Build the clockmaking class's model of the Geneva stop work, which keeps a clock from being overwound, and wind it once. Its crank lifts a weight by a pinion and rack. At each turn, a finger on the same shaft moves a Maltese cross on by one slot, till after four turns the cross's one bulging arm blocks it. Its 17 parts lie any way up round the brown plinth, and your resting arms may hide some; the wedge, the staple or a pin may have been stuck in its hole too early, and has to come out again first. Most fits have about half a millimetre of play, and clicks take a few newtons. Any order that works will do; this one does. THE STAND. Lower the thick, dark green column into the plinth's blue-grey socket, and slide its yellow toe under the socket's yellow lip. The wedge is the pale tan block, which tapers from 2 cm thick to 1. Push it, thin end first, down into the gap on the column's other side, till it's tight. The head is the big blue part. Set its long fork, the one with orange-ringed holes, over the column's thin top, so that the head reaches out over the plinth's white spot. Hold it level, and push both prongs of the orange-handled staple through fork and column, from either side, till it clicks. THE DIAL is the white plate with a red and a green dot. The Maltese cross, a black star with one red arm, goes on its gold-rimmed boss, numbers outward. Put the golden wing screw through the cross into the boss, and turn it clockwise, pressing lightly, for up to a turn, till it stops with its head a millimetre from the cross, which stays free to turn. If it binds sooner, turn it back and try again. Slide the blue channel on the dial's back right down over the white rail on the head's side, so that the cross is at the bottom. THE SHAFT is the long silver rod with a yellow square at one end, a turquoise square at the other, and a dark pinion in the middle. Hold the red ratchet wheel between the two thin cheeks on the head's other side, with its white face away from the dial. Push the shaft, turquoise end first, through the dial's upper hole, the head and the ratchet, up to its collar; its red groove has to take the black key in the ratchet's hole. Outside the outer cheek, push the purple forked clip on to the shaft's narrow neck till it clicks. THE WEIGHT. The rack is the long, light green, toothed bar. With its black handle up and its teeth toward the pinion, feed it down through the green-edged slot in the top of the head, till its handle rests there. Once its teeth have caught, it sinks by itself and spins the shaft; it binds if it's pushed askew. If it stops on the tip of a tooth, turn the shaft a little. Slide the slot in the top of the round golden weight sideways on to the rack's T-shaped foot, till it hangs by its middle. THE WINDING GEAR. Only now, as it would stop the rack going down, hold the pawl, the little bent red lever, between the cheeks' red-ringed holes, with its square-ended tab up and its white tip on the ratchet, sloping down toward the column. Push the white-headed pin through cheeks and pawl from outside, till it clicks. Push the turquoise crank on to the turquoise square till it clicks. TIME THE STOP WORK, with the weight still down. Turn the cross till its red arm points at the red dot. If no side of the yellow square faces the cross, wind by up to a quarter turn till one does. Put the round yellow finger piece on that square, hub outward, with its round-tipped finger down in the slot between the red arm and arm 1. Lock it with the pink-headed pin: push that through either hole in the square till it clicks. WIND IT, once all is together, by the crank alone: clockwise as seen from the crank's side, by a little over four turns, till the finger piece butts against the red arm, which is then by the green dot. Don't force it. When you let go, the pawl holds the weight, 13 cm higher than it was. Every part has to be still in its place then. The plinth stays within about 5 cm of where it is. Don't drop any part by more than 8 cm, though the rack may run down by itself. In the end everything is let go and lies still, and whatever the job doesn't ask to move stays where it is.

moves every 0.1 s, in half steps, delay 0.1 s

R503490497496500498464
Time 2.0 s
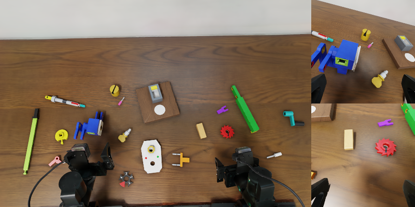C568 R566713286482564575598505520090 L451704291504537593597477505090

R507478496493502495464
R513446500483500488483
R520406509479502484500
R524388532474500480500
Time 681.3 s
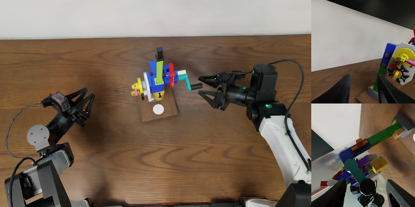C568 R537677336416535542509584447049 L450676328559489580578481440032

R538458471513492500500
R552448465516492500500
R561436463518492500500
R550428472526490500500
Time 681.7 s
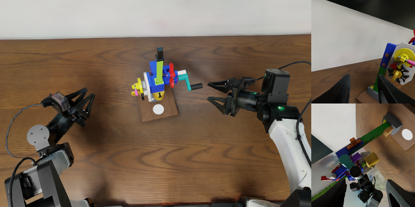C568 R546677330417538541508580441049 L450676328559489580578481440032

R532430482531488500500
R511442488528488500500
R502452493523490499500
R497456497518492500500
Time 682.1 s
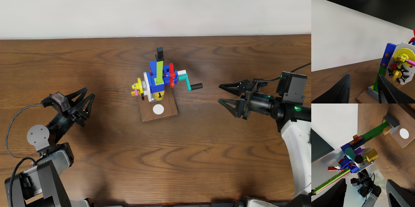C568 R551673328416536541509583445049 L450676328559489580578481440032

R499456498518494500500
R499458498517494502500
R499460498516496500500
R499466498513496500500
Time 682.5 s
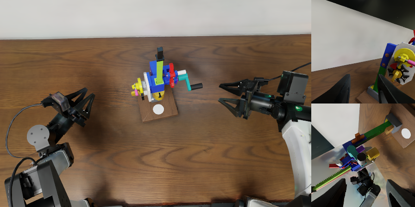C568 R551671328416535541510585448049 L450676328559489580578481440032

R500480497507498502500
R502492499
hold
hold
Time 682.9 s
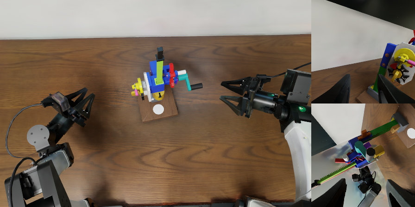C568 R551668327415532541510587452049 L450676328559489580578481440032

hold
hold
hold
hold
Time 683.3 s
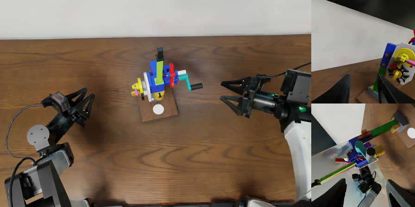C568 R551667327415532541510587452049 L450676328559489580578481440032

hold
hold
hold
hold
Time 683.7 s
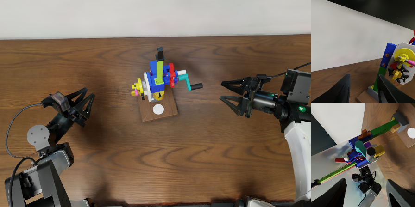C568 R551667327415532541510587452049 L450676328559489580578481440032

hold
hold
hold
hold
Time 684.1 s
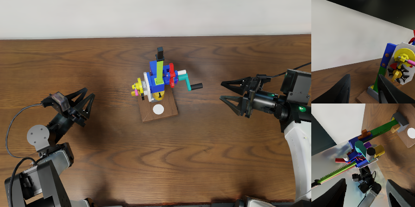C568 R551667327415532541510587452049 L450676328559489580578481440032

done
